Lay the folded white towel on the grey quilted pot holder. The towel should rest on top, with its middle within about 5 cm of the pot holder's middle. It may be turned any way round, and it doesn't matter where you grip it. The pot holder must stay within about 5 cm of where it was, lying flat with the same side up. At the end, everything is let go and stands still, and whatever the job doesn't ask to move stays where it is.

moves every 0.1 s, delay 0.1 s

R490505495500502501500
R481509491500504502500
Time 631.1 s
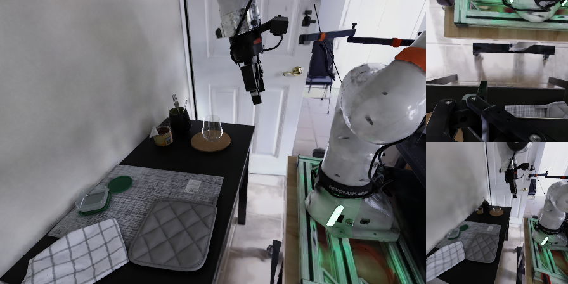C533 R529558388528596492471500404085e614472339

R468515485501506503494
R460519480501508503494
R458521479501508503495
R456522478500509502500
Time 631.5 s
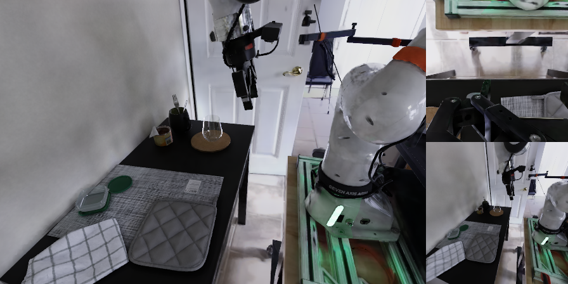C533 R521562384524597491466500406079e610470341

R455522478500509503500
R454522478500510503500
R464515483500508502500
R463514483500508502492
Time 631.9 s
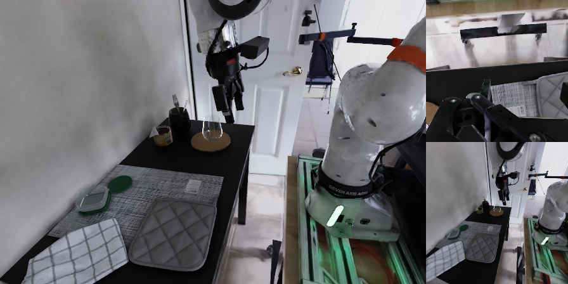C533 R511568379521597490460499408079e604467343

R460514483500508503492
R454516480500509504494
R463512483500507502500
R462513482500508502495
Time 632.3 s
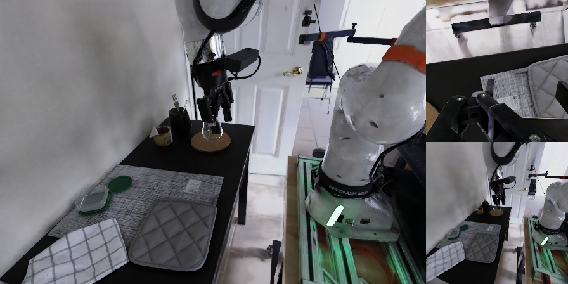C533 R502572375517598490454499411070e597465345

R458514482500509502500
R453517479500510503500
R462513483500507502500
R461515482500507502500
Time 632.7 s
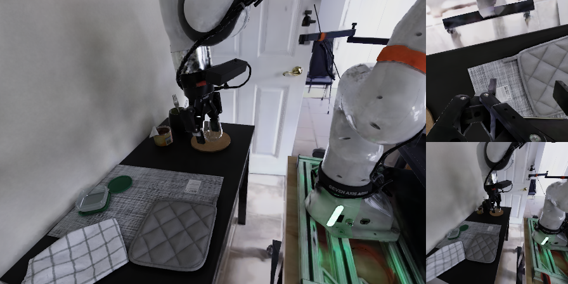C533 R491577369513599490447498415066e588463348

R458515481499508503500
R453517478499510504500
R462514482499508502500
R461515481500508502492
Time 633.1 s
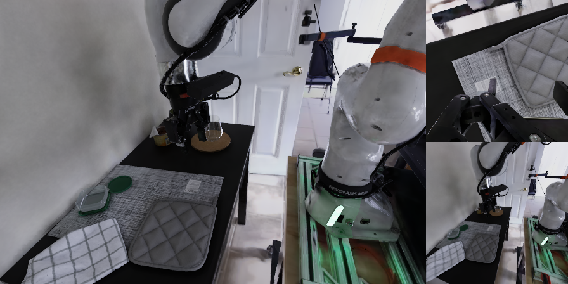C533 R482581366510599489443497418066e581462349

R458516481500508503492
R453517478499509504494
R462514481499507503500
R461515481499508502500
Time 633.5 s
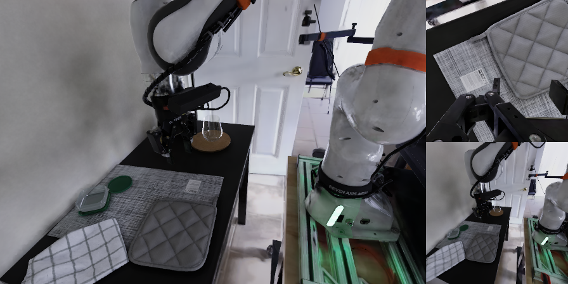C533 R472586361506599490438496422058e572462351

R458516480499509503500
R453518477499510503500
R462515481499508502500
R461516481499508502492
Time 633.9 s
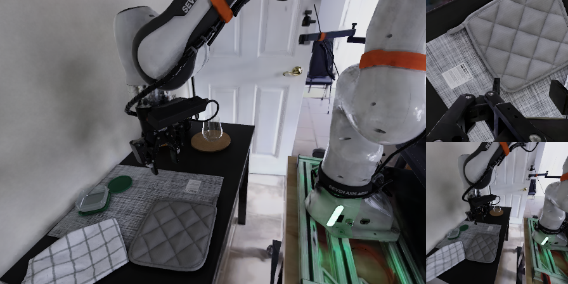C533 R463590357503599490433494426058e563463353

R458517481500508503492
R453518479500509504493
R462515483501507503500
R461517484501507503500
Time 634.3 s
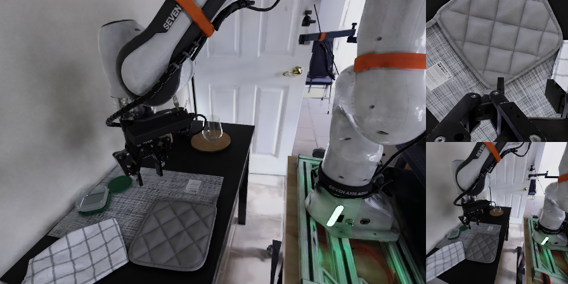C533 R453594352499599489428492431049e554466354

R459519484501507503500
R455521482501508503500
R463517485501507502500
R463521485501507503500
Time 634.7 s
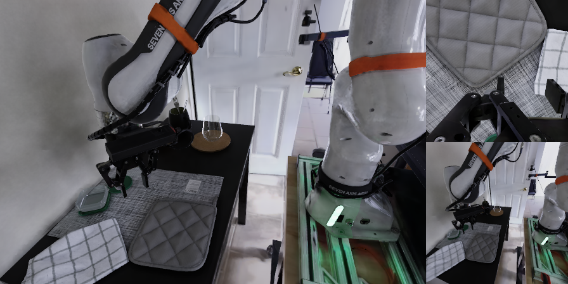C533 R443599347496599490424490436049e545469355

R462525486501508503500
R459529484502509504500
R466524488501507503500
R468527489501506503500
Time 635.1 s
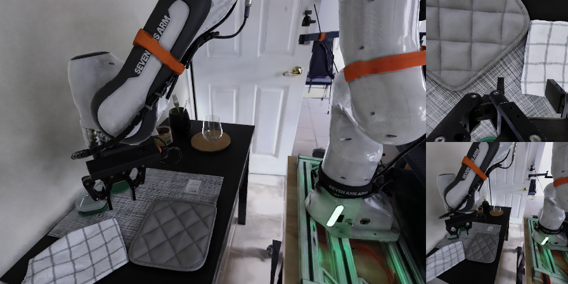C533 R434607342492599491419488442049e535474356

R470528492501505503500
R471527493502505503500
R476523494502504502500
R479520495502503501500
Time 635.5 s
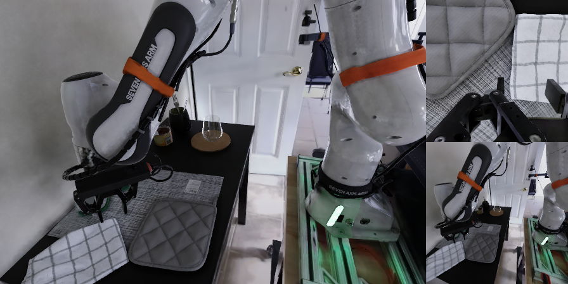C533 R429614340490599491418487445049e529478355

R481517497
R483515498
R485513499
R486512499
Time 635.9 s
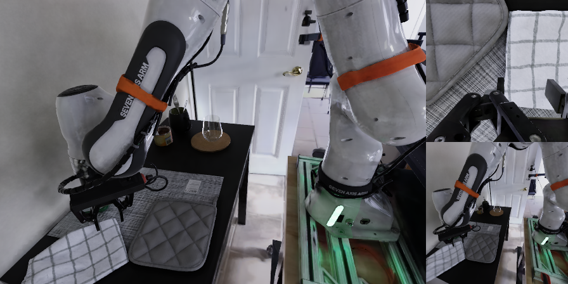C533 R425619338490599491417487446049e524483355

R488509499
R488508499
R489508499
R489509499
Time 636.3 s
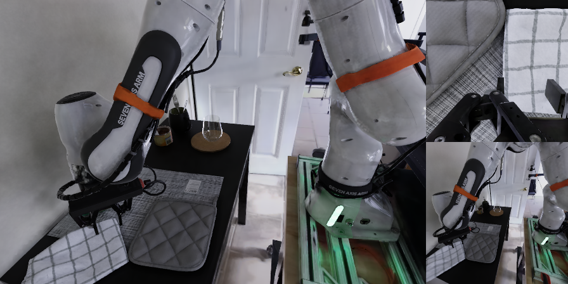C533 R424622338490599491417487446049e522484355

R490507500
R491505501
R491502501
R492501501
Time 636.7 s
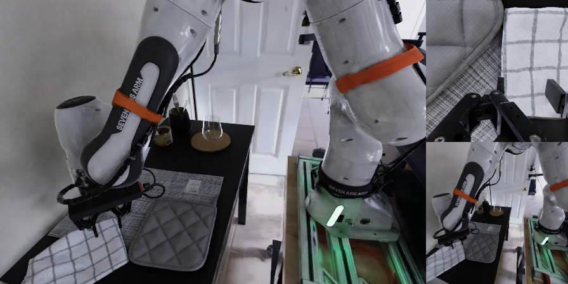C533 R423623338490599491417487446049e520486355

R494500500
R496500500
hold
hold
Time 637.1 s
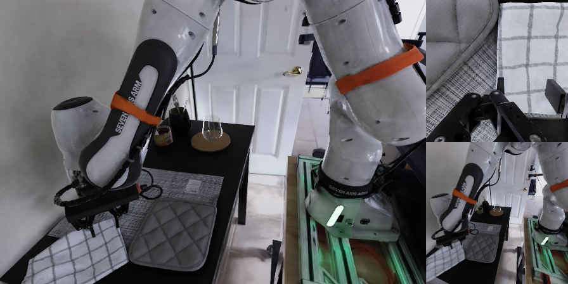C533 R422624338489599493417487446049e519486354

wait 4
R503503500
R504505501500499500500
R506507502
R507508503500498500500
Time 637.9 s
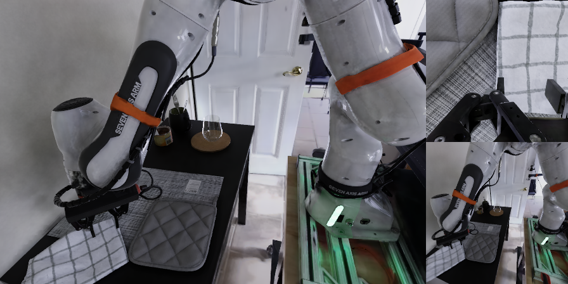C533 R421624338489599493417487447049e519487354

R508509504
R510509504499497500500
R510508505499497500500
R509508504499497500500
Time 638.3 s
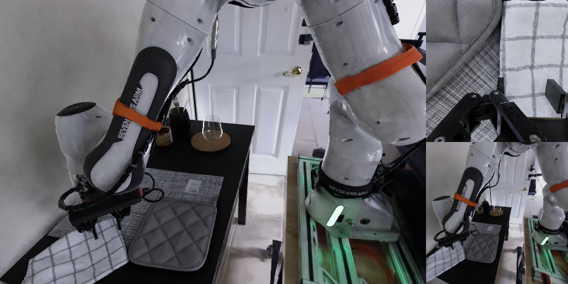C533 R422627338489599493417487446049e518488354

R507508504
R506507503
R506507502
R505508502
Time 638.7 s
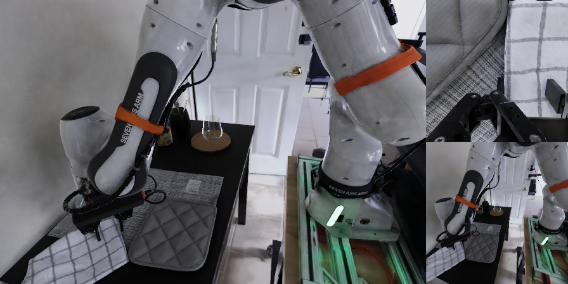C533 R423629339489599493417487446049e517489354

R505507503
R505508503
R505509503
R505509503
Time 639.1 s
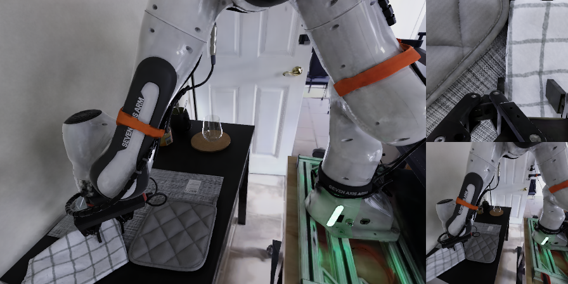C533 R423631339489599493417487446049e516490354

R500500500500500500500
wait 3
R500497500
R501493500
R501493500500500500460
R501494500500500500460
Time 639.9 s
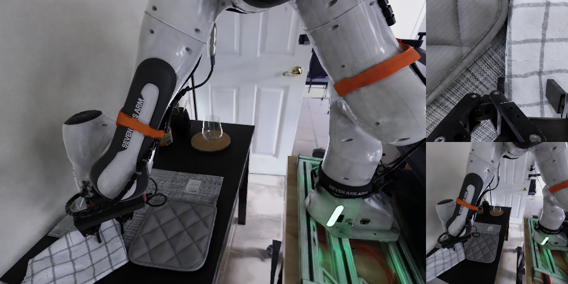C533 R422631339488599493417486446048e516490354

R502494500500500499460
R504496501500500499462
R506497502500500499470
R507498502500500498479
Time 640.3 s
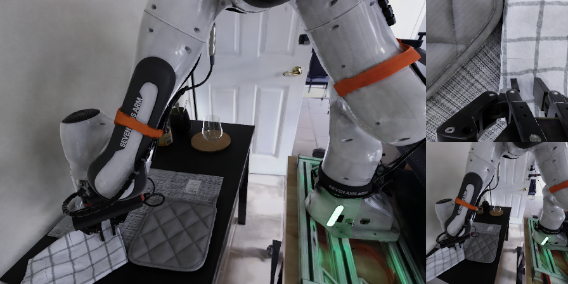C533 R421630338487599493417485446016e516490354

R507498501500500498488
R507498500500500498490
R507498500500500499490
R506498500500500499490
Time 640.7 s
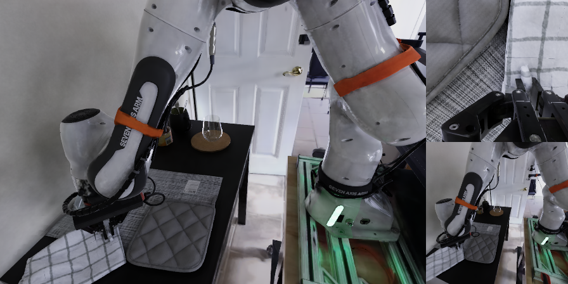C533 R422630339488599493417486446010e516490354

R505498500
R503498500
hold
hold
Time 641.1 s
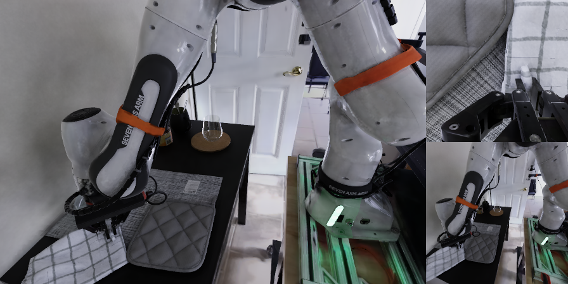C533 R423630339489599493417487446010e517489354

R499483500
R498466499
R498444499499503500490
R499428499499506501490
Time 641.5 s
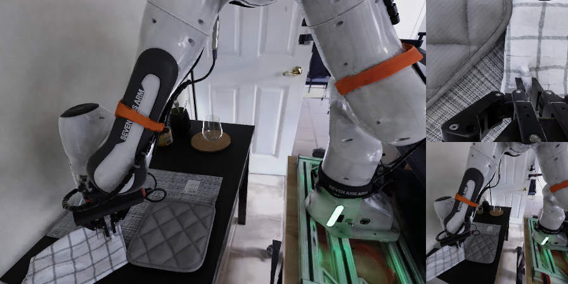C533 R423626339489599493417487446010e520486354

R500420498499513501490
R502418497500519501490
R513423497500524501490
R522428497500526501490
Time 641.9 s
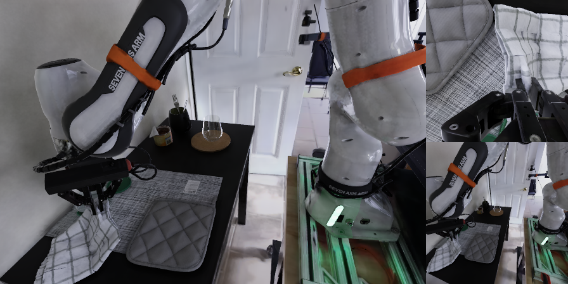C533 R422603339488599494410487457010e531477353

R535448497500524501490
R541467498500521501490
R541482499500517500490
R535491500500514500490
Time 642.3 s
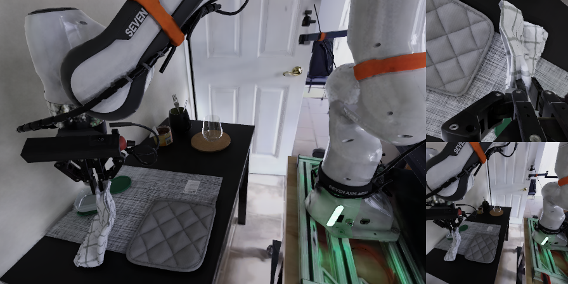C533 R431587338487599497403487479010e545469351

R522495501500509501490
R516496500500508501490
R512497500500508502490
R510498499500508502490
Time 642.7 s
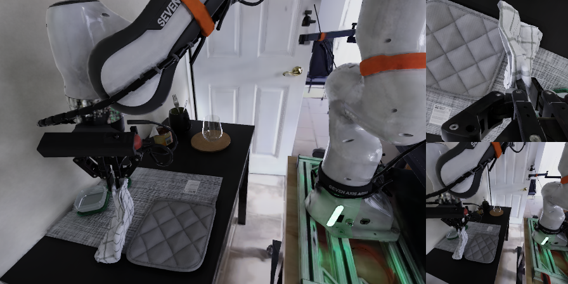C533 R441585338489599498401489491009e553466351

R508498498501507503490
R505497498501507503490
R503497499501506503490
R502497500501505504490
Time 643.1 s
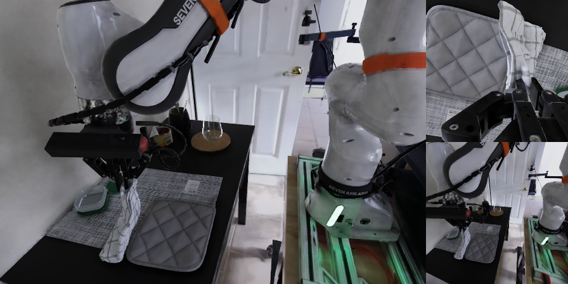C533 R446586337489599499401489498009e557465351

R501498500501505504490
R498498500501504504490
R495497500502502504490
R492497500502501504490
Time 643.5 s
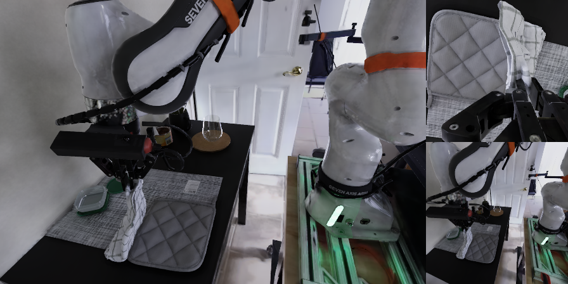C533 R448586337490599499401490503009e559464351

R490497499502500504490
R490498499501499504490
R490498499501499504490
R491499500501499503490
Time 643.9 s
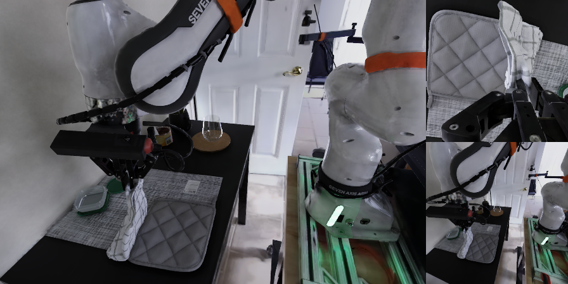C533 R448585337488599500401488503009e559464350

R494500500
R496501499
R497502499
R498502499
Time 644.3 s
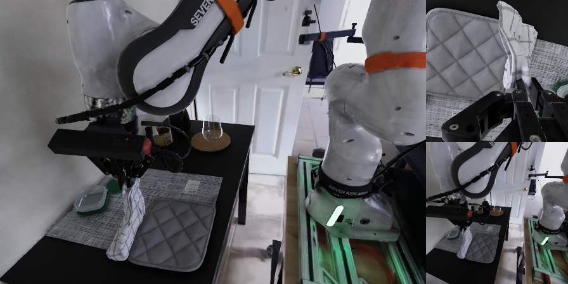C533 R446584337486599500401486502009e559464350

R499502500
R499502500
R499502500
hold
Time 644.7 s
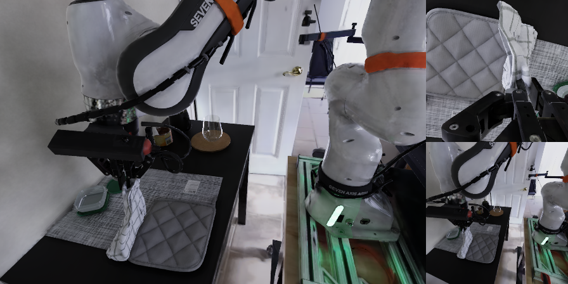C533 R446585337486599500401486502009e559464350

hold
hold
hold
R499499500
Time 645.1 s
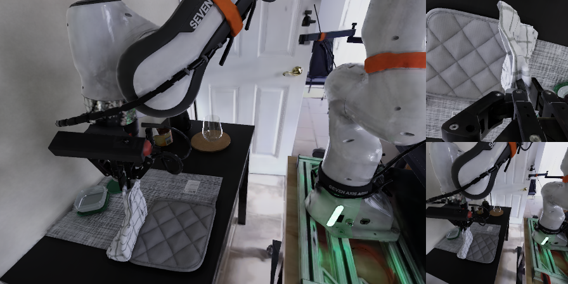C533 R446585337486599500401486502009e559464350

R499499500
R499499500
R499499500
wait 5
R509508500500500498490
R517516501
R528525501500499496490
R536532502500499495490
R538533501500499495490
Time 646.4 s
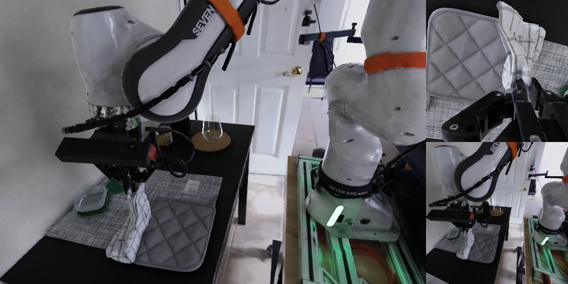C533 R451590337490599501401490502009e558464350

R540534501500499496491
R541534501499498496491
R542536501499498496491
R533527500499498497491
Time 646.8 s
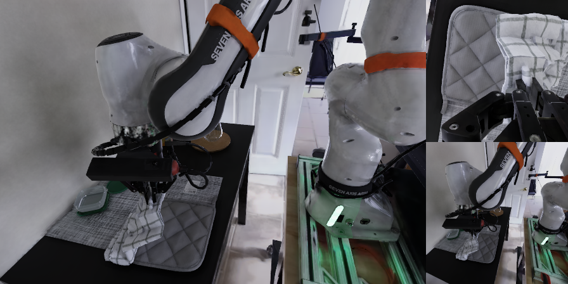C533 R460598338494600501400494501009e558464350

R534527500499498497491
R535529500499498497491
R539533500499498496491
R531526500499498497491
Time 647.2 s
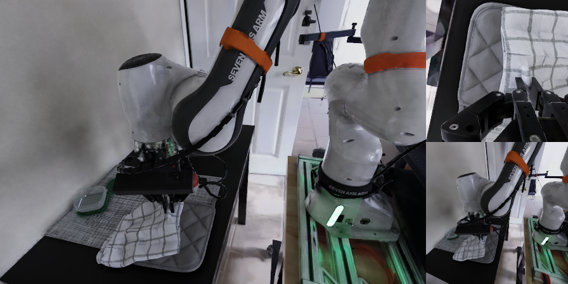C533 R469607338498600501400498501009e558465350

R532527501
R534528501
R534527501
R535527501
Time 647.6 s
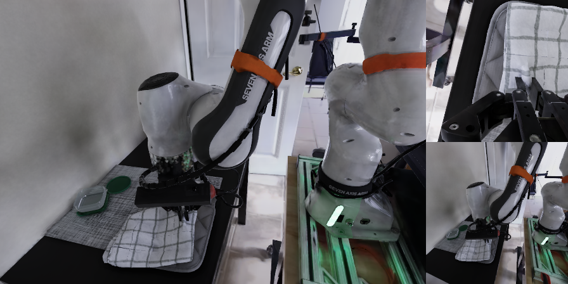C533 R477615338500600501400500500009e556465350

R534526501
R530523501
R527520501
R521514501
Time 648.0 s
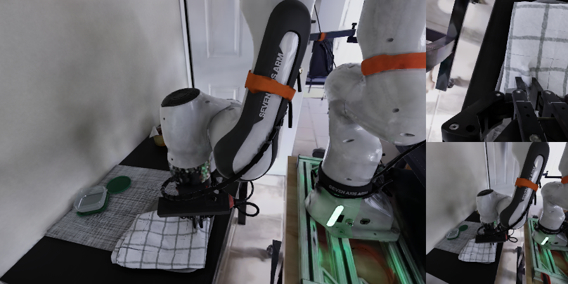C533 R485622338500600500400500499009e553466350

R516510501
R512505501500500500514
R509502500500500500512
R508500500500500500533
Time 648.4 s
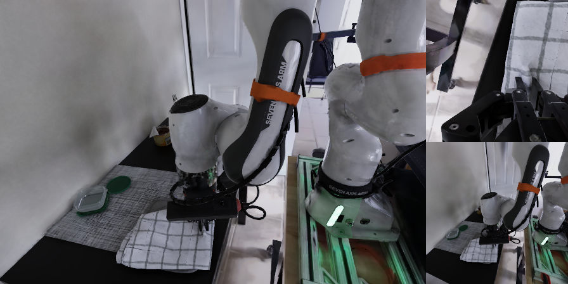C533 R487624338501600500400501499016e552466350

R508498500500500500526
R507488500500500500540
R506477501500500500532
R500458500500500500540
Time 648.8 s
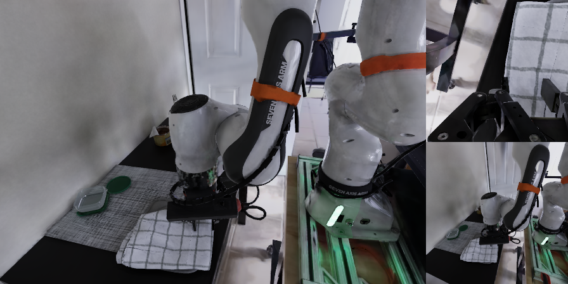C533 R487624338500600500400500499044e554466350

R495441499500500500537
R489431497500500500528
R486429496499499500520
R489441496499499499512
